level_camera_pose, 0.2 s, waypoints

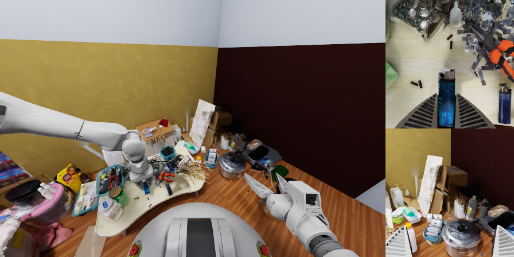R 287 436 299, 1 34 94, 100 -1 -1, 119. L -258 623 363, -7 100 4, 89 5 46, 22. Base. Camera 706, 0 55 84, 100 0 0
R572609325501534594600499499119 L435656341493600504589505546022 B500500500

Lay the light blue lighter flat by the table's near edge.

L440660339493600504588505547016
